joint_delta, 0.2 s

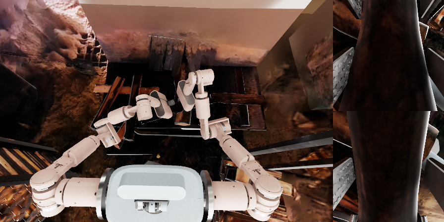R joints -43 108 85 -75 -6 125 81, 467 -124 199, -3 6 -100, -92 -39 1, 74. L joints -131 -107 153 -90 -29 92 -10, 441 -60 210, 17 -44 -88, -93 -38 1, 74. Camera 76 -30 1238, 32 0 -95, 2 -100 1

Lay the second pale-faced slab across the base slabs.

R500500500500500500500459 L499500498499501500498459
